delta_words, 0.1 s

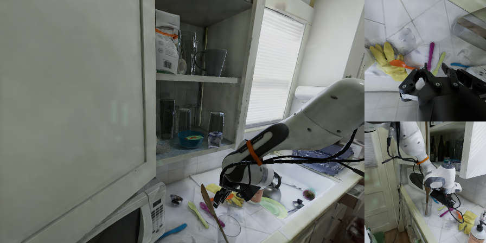R 200 555 580, -28 96 9, -70 -14 -70, 53. Camera 825, 1 27 96, 100 -5 0

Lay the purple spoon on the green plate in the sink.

R left 2 down 11 tipaway 0 open 1
